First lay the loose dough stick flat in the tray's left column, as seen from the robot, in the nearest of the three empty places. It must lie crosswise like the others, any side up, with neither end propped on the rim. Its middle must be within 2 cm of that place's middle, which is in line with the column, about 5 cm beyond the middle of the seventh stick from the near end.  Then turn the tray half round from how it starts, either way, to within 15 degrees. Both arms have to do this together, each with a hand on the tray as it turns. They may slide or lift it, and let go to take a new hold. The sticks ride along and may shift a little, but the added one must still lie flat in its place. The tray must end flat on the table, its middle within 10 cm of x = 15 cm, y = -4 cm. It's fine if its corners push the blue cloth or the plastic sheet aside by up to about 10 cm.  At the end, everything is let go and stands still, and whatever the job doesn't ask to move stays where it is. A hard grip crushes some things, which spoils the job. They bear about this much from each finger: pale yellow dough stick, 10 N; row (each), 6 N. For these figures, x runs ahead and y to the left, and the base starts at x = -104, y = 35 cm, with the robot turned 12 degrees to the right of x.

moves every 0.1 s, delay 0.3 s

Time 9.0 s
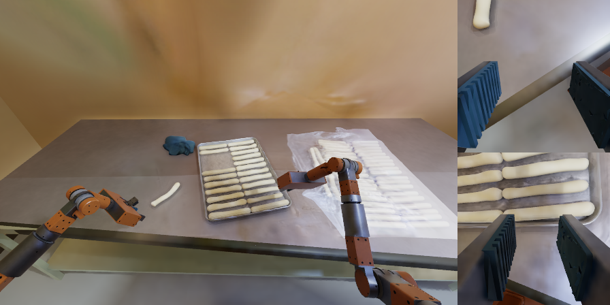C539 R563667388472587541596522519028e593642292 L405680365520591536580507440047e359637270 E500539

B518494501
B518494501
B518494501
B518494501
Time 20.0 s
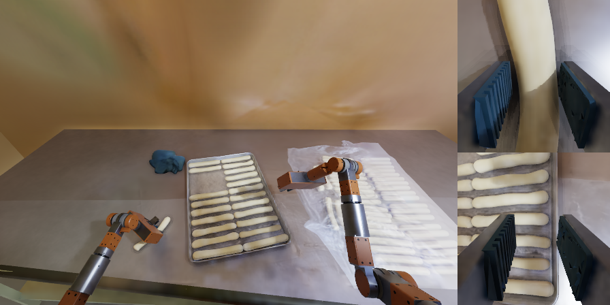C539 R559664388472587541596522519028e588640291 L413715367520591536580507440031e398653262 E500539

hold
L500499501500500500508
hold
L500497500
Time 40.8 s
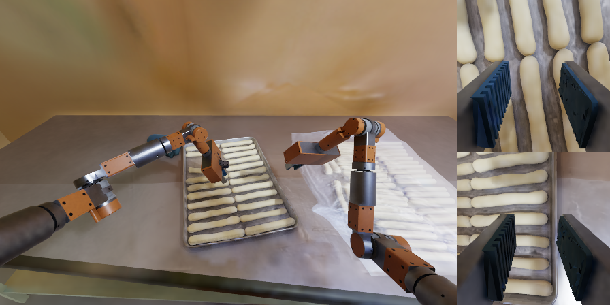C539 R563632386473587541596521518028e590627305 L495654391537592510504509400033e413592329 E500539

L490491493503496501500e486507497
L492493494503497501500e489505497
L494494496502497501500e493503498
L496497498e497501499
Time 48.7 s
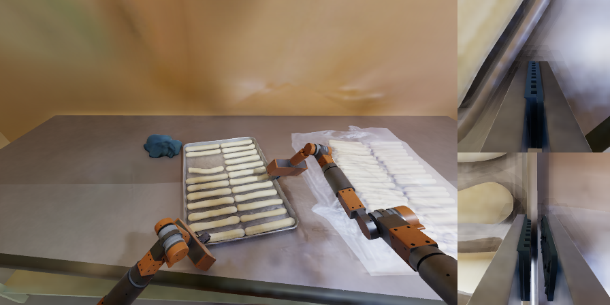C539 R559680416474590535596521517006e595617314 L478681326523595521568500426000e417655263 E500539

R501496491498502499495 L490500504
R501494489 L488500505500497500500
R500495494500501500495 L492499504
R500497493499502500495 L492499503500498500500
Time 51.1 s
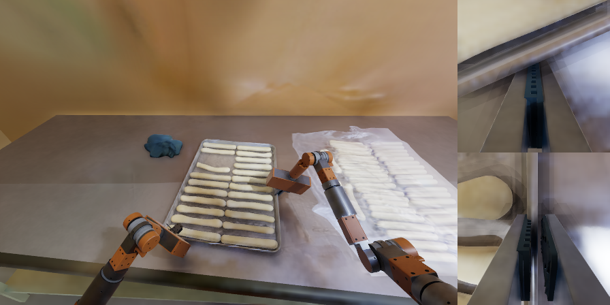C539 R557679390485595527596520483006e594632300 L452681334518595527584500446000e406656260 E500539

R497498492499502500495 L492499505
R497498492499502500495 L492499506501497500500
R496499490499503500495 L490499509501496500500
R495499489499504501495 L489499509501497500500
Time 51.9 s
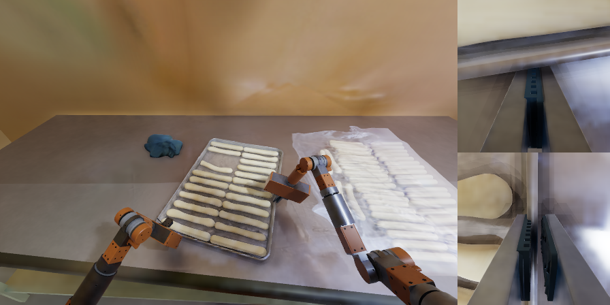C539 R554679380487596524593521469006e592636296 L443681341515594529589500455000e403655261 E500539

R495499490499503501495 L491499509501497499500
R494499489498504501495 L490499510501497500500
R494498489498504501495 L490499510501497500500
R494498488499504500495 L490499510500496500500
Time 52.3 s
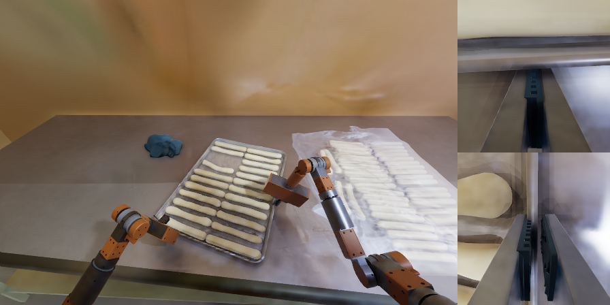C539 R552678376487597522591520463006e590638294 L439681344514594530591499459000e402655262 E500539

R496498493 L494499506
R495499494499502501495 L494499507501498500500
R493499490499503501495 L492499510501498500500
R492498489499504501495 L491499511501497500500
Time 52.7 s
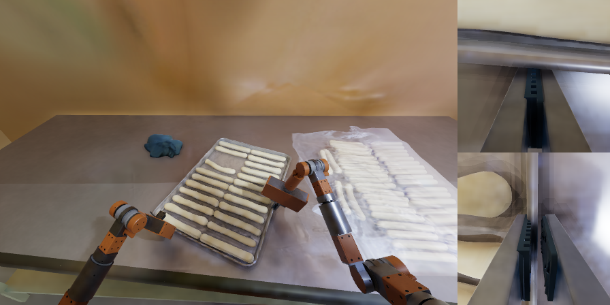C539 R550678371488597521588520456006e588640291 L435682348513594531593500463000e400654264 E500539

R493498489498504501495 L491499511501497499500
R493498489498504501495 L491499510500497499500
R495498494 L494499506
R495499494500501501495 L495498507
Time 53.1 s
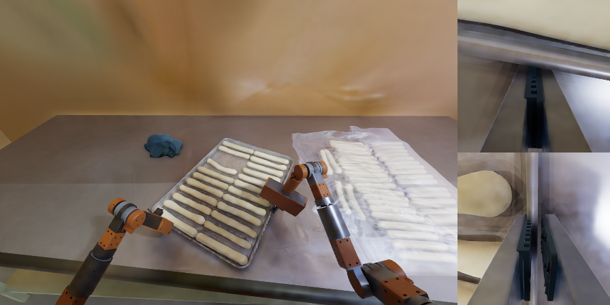C539 R547678367488597519584520450006e586641289 L431682352511594533594500467000e400654266 E500539

R493499491499503501495 L493498511501498500500
R492498490498504501495 L492499513501497500500
R492498490499504502495 L493499512
R492499490499504502495 L492498512501498500500
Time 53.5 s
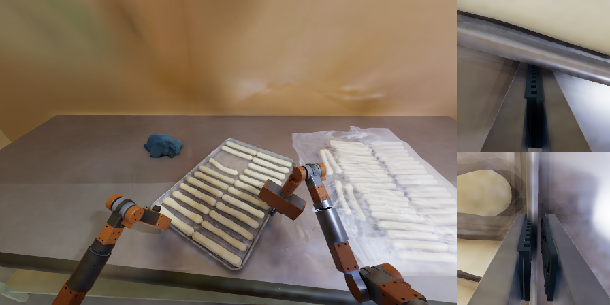C539 R545678363488598518581520445006e584642288 L428682355511594533595500469000e399653268 E500539

R491499490498504501495 L492499512
R490498491499504501495 L494499513501498500500
R491498491499504502495 L494498513
R491499490499504502495 L494498513501498500500
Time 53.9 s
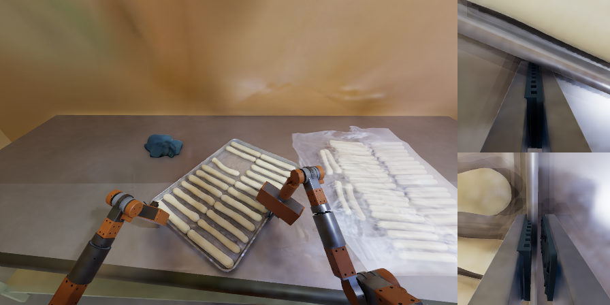C539 R542678359487598516576520439006e581644285 L425682360509594534596500473000e398652270 E500539

R491499490499504501495 L493498513
R494498494 L496499508
R494498496499502501495 L497499508500499499500
R492499493499503502495 L497499512
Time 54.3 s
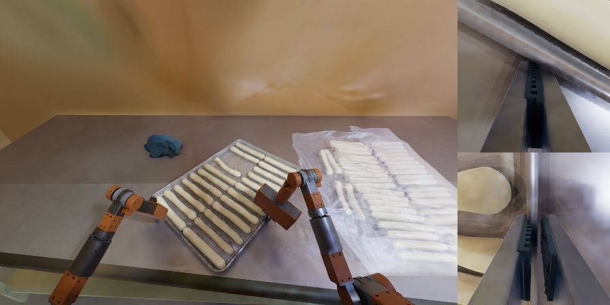C539 R538678354486598515571520433006e578645283 L422682365508593535597501475000e397650273 E500539

R490498492499504502495 L496498514501498500500
R491498491499504501495 L495498514
R490498491499504502495 L496499513e494494509
R494499495 L498498508
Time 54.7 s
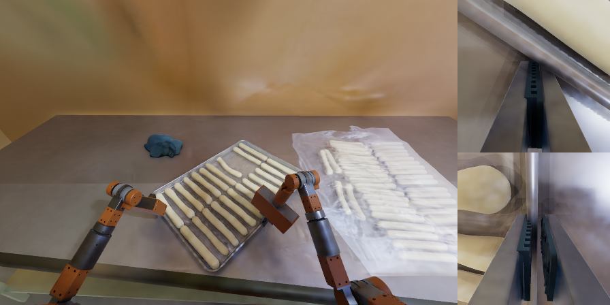C539 R535678352485598514567520428006e575645281 L420682370508593535597500477000e396649276 E500539

R494499496500502501495 L498498509
R491499494499504501495 L498499513501499500500
R490499493499504502495 L497499514
R490498493499504502495 L497499513
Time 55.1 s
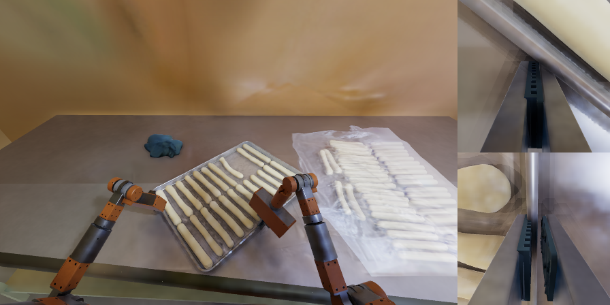C539 R532678349484598513562520424006e572646278 L418682374508593536598500478000e395647280 E500539

R490498492499505502495 L497498514501499499500
R493498496 L499498509
R493499496499502501495 L500499509
R491498495499504502495 L499499512
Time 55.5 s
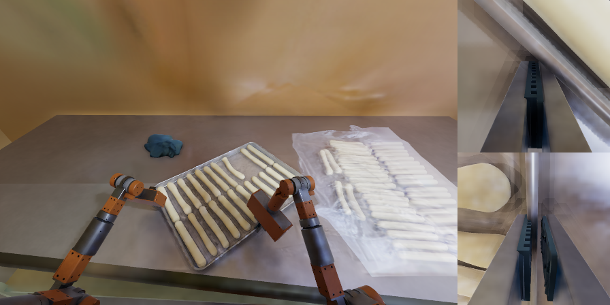C539 R528678346483598513556520420006e569646276 L417682380507593537598500480000e395645283 E500539

R489498494499505502495 L499498514
R489499493499504502495 L500499515
R489498494499504502495 L500499514
R493498497500503501495 L500499508
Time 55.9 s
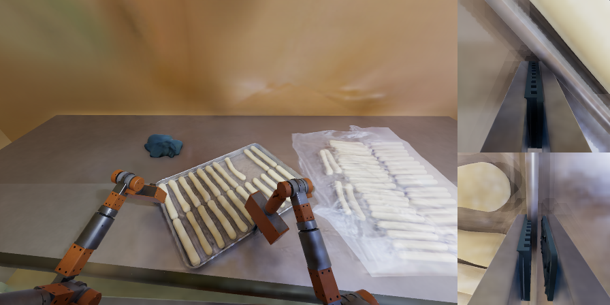C539 R525678343482598512551520416006e566647274 L416682384507593537598500480000e395643286 E500539

R493498497500503502495 L500498509
R491498495499504502495 L501498513501500500500
R489498495499504502495 L502498515
R488498495500505502495 L502499514
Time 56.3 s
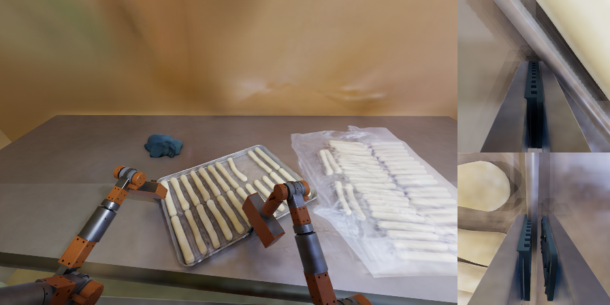C539 R521678341481597512545520413006e562647271 L416682389507593537598500480000e395641290 E500539

R489498495500505502495 L501499514
R493499497500503502495 L501498509
R493499498500503502495 L502498509501501500500
R490498496499504502495 L503499513
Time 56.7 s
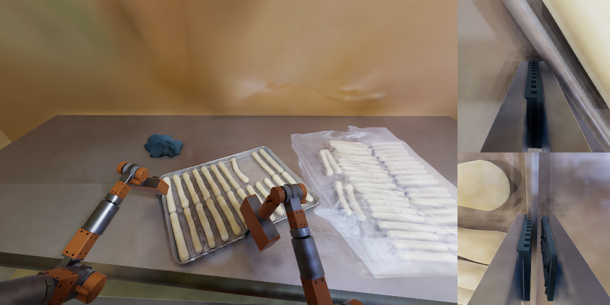C539 R517678339479597512538519410006e559647269 L416682395507592538598500481000e396638294 E500539

R489498496499505502495 L503499514
R489498497500505502495 L503498514
R489498496500504502495 L503498514501501500500
R492498497499503502495 L503498510
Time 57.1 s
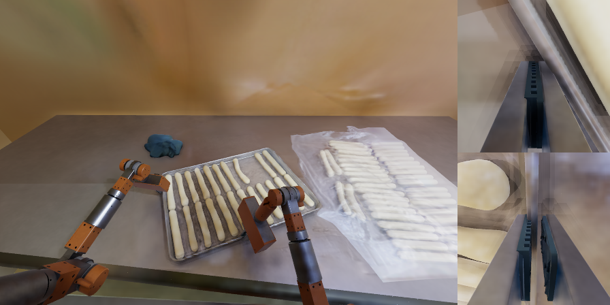C539 R514678337478597513533520407006e556647266 L416682400507592539598501480000e397636297 E500539

R492498498499503502495 L504498509
R490498498500504502495 L505499512
R489498498500505502495 L505499514501501499500
R489498497500505503495 L505498514
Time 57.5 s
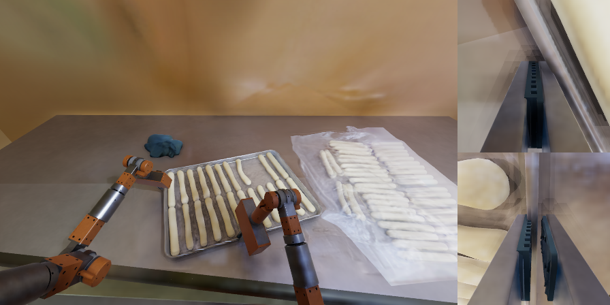C539 R511678336476596513526519406006e553646264 L417682405507592539598501480000e398633301 E500539

R489498497500505503495 L504498514
R492498498500503502495 L504499509
R492499499500503502495 L505499509501501500500
R491501499500504502495e500500498 L506499512
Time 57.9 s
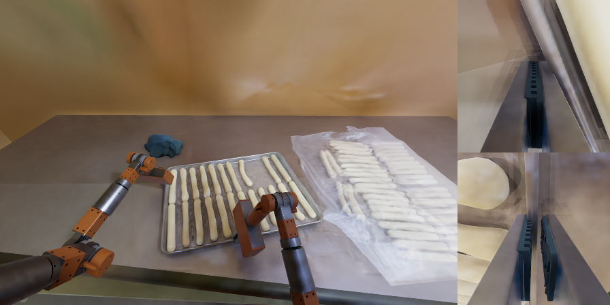C539 R506678335474596514519520404006e551646261 L418682410508591540598500479000e400629305 E500539

R491501498500504502495e501501499 L505499511500502500500
R493500499 L504498508
R494500500500502501495 L504498506
R497501500500502501518 L499499503
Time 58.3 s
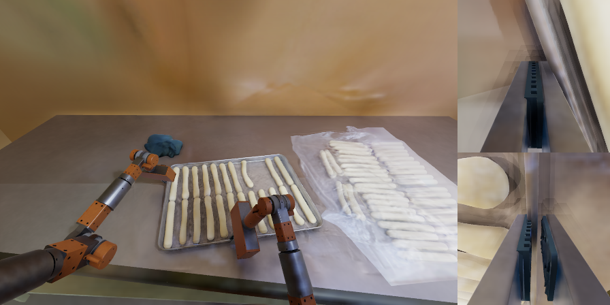C539 R503678334473595516513520403006e549646259 L420682415508591540598501478000e401626308 E500539

R499501499500501500518 L494499500
R500496499500500500511 L496494500
R501491499e504500507 L498490500
R501483497e503499509 L498483500
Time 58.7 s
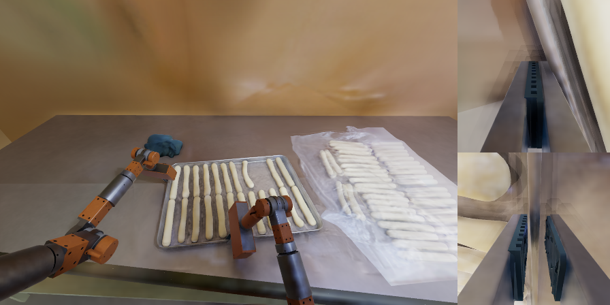C539 R500678335471594517510521403017e549646259 L420681417509591540597500477000e402624310 E500539

R502477497 L498477500
R509474506 L507474497504500499500
R518474513 L516474494508500498500
R522474516 L519475492508500498500
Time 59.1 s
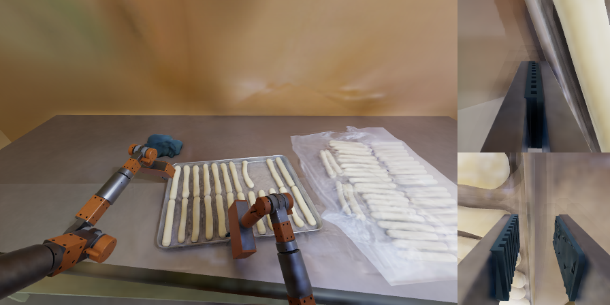C539 R500673333471594517510521403023e549645261 L420676417510591540597500476000e401624310 E500539

R522473517 L519477490507500498500
R512484511 L511487495504500499500
R503496504 L503497499
Re504500503
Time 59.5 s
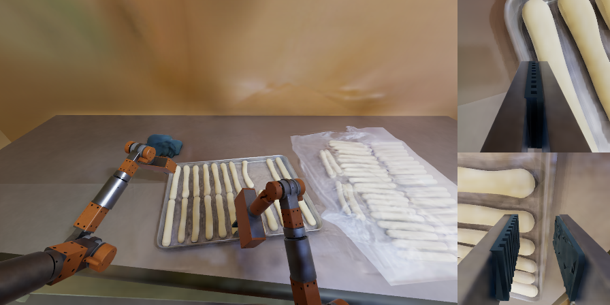C539 R507662337471594517510520403023e550643268 L426664415512586550597500477000e401628307 E500539

Re504500503 Le495499500
Le495499500
hold
hold
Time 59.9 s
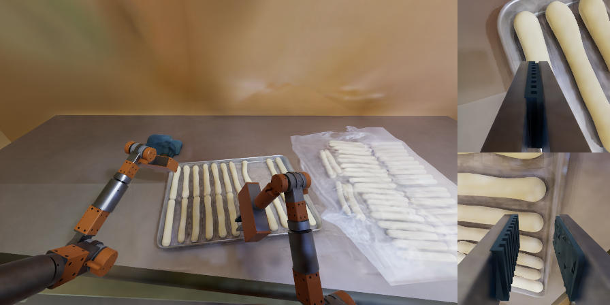C539 R509659339470594518510521403023e552642272 L428661414513585552597500476000e402629305 E500539

hold
R501500501500499500500e502499503
R502501504501496499500e504499505
R505503509502493498500e507499508
R507505513503491497500e511500511
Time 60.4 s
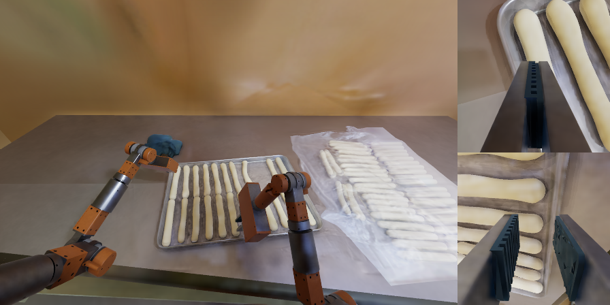C539 R509659339471594517510521403023e552642273 L428662414513585551597500477000e401629305 E500539

R510507517505488496500e516500513
R513508520505485496500e519499516
R517509523505483495500e522498518
R519509527506482494500e524497520
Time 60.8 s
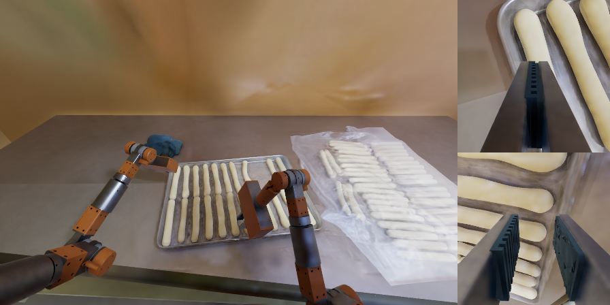C539 R511661343472594517523524406023e556642276 L428662414512585551597500477000e401629305 E500539

R522510529506481494500e527495521
R526509531506480494500e530494522
R531509532506480494500e532492523
R534508534506480494500e533491522
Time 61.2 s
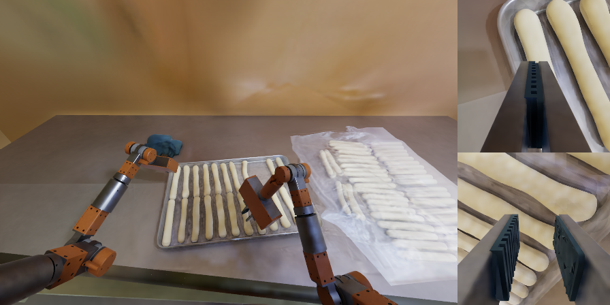C539 R518665353474595518549529418023e565641284 L428662414512585551597500477000e401629305 E500539

R537506535506480494500e533488522
R540504535506481494500e534486522
R543502535505482495500e535485521
R545500535505482495500e535483520
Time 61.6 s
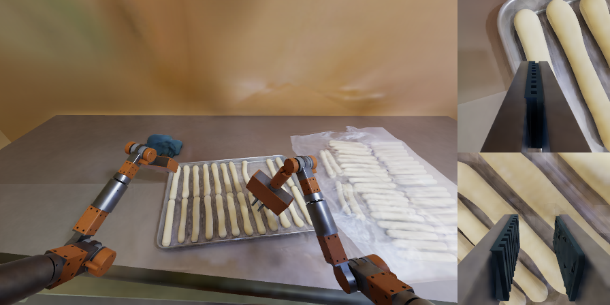C539 R531669367476595520575531441023e579638293 L428662414512585551597500477000e401629305 E500539

R546498534505483496500e534483517
R547496532506484496500e534482515
R549494530506486496500e533482512
R548492528505488497500e530482511
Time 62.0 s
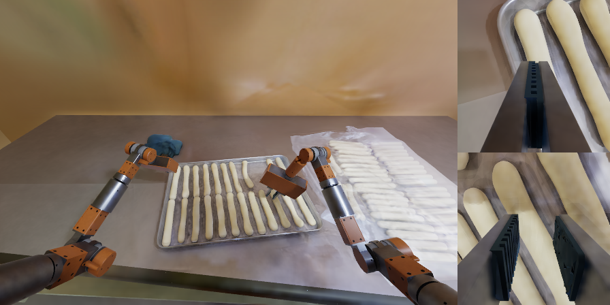C539 R549670382478595521590528468023e594631301 L428662414512585551597500477000e401629305 E500539

R546491527505489497500e529482509
R544490524506490497500e527483507
R542489520505492498500e524485505
R538490517504493499500e521486504
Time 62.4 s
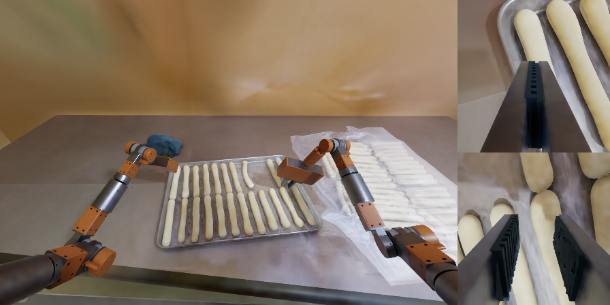C539 R568668395477594524596525491023e607624306 L428662414512585551597500477000e401629305 E500539

R531491514504494499500e518488503
R525492511503496499500e514491502
R519494508502497499500e510493501
R511496504e506496500
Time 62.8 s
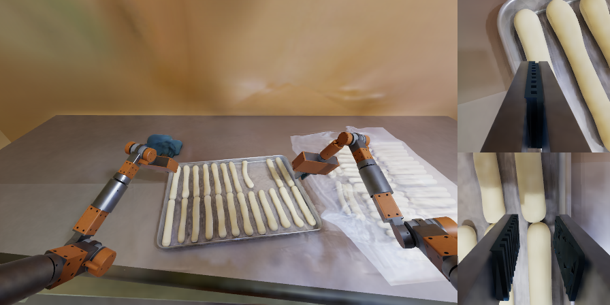C539 R585664403477593529597523506023e616618309 L428662414512585551597500477000e401629305 E500539

R504498502e503499500
hold
hold
hold
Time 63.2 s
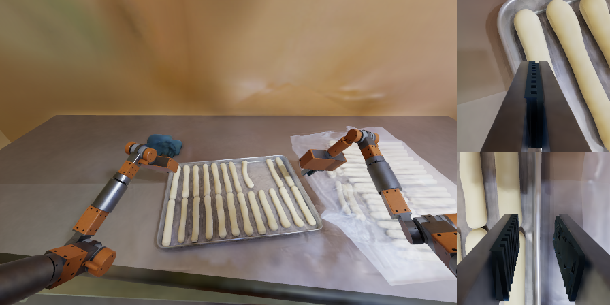C539 R591662406477593530597521510023e620615309 L428662414512585551597500477000e401629305 E500539

hold
L507500495500502501500e501502498
L526503483499506502500e504506494
L550506465498511503500e508511490
L571507446497515504500e511516485
L583509427496519505500e514518482
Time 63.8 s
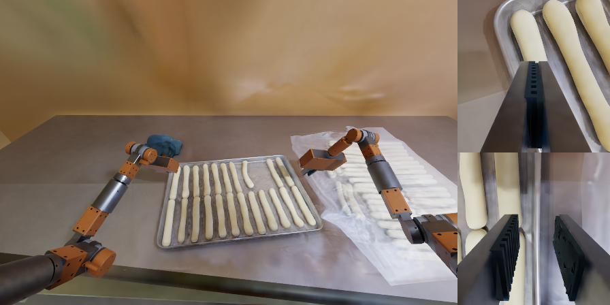C539 R591662406477592530597521510023e620615309 L430661412513585551597501474000e402630304 E500539

L586508412496521504500e516520478
L582506400496522502500e517520476
L573502395496522501500e518519475
L560497398496520500500e517516476
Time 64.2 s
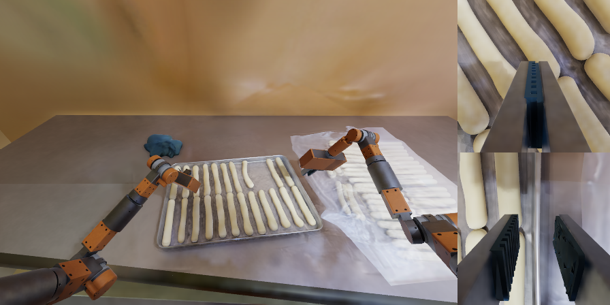C539 R591662406477592530597521510023e620615310 L461665385519588543587505451000e406636298 E500539

L546495410496517498500e515513479
L530494432497513498500e510510483
L515496460498508499500e506506490
L506498485500503499500e502502495
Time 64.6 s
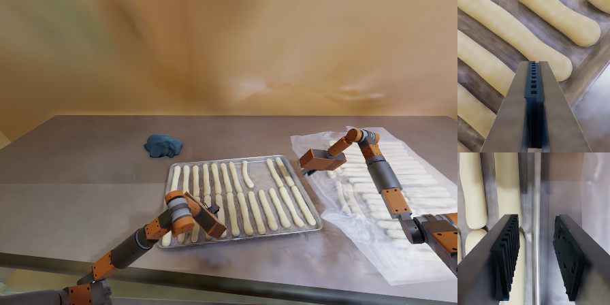C539 R591662406477592530597521510023e620615310 L489665341529591530568503427000e413644288 E500539

L501499497
hold
hold
hold
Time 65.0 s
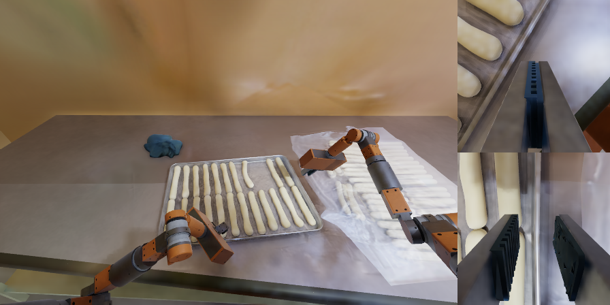C539 R591662406477592530597521510023e620615310 L495664326533591525561500420000e416646284 E500539

R500505506501500500500e494502501
R497519518502501500500e478502506
R490533520e467500509
R486530511499499501500e472499508
R490514502e486498505
R496502500
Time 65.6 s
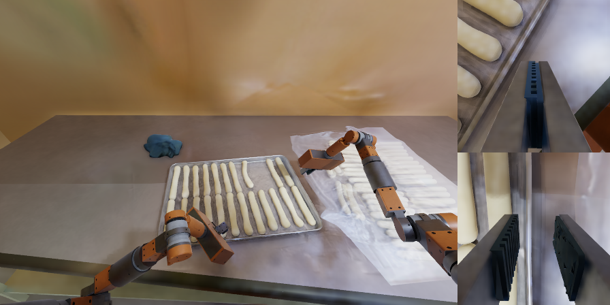C539 R592667412478592533597520510023e615615311 L495663326533591525561500420000e416646284 E500539

hold
hold
hold
hold
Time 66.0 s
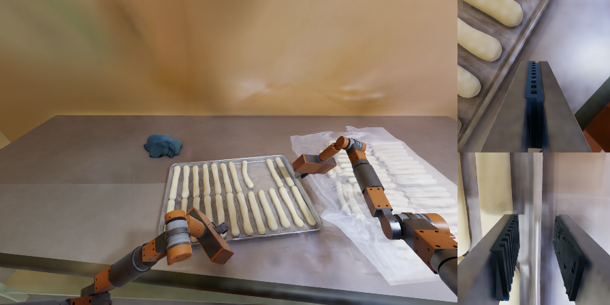C539 R588673413476592531597521510023e609616312 L495663326533591525561500420000e416647284 E500539

R500500500 L500506501
R500501500 L500512502
R500502500 L499514502e509510479
R500502499 L499513502e514512474
L501508499
R500502500 L500508499
R500503501 L500510501e508506484
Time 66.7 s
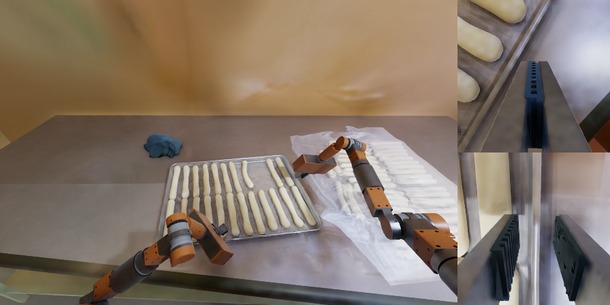C539 R589674413476592531597521510023e609616312 L495668327533591526560501420000e416649279 E500539

R500503500 L499511501e511507480
R500502500 L501511498
R500502500 L500509499
R500502500e494501500 L500508500
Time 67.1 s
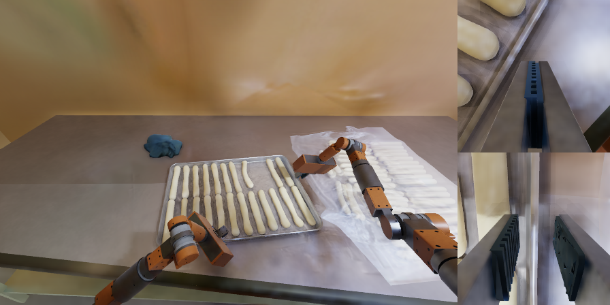C539 R589674413477592531597521510023e609616312 L495672327533591526560501420000e419651273 E500539

R499502500e493501501 L500507500e510504485
R497504500 L500506500e513504483
R500505500 L501505498
R500505500 L500504499
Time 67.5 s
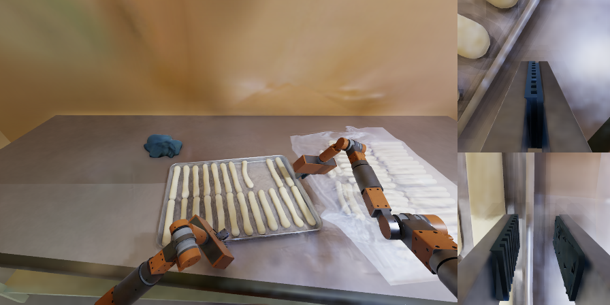C539 R589675413477592532597521510023e608616312 L495676327533591526560501420000e420653270 E500539

R500505499 L500503500
R500504499 L500503500e508501491
R500503500 L500502500e511501489
R500503500 L501502500
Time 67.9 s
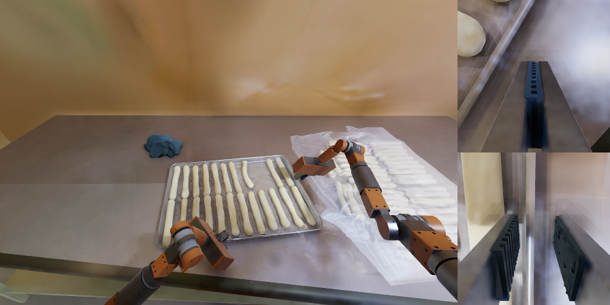C539 R589677413477592531597521510023e607616312 L495678327533591525561500420000e422654265 E500539

R500504500 L500502501
R499504500 L499502502
R499503500 L499501502
R499501500500500500492 L500500502e508500495
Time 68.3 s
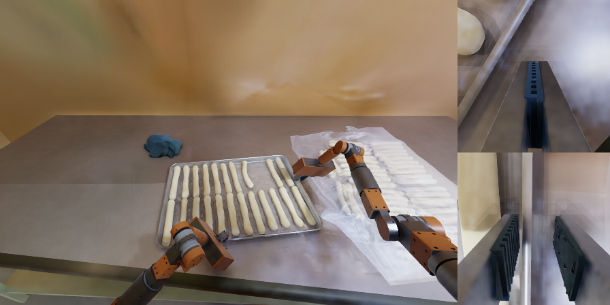C539 R589679413477592531597521510023e607617312 L495679327533591525561500420000e424654262 E500539

R499500500500500500492 L500500503e509499495
R498500500500500500491 L500500503
R498500500500500500494e494500500 L500500503
R498500500500500500490e493500500 L500500503
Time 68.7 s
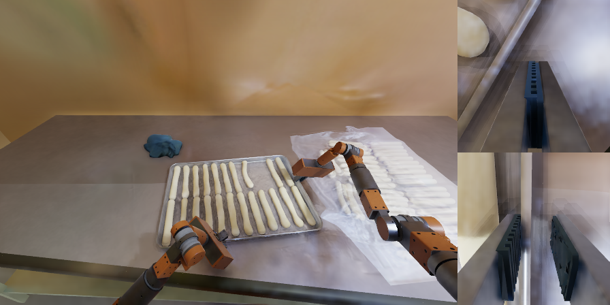C539 R589680413477592531597521510018e607617312 L495679328533591526560500420000e425654262 E500539

R496500499500500500491 L499500504
R499500499500500500495 L499499503
R500500500500500500495
R500500500500500500495
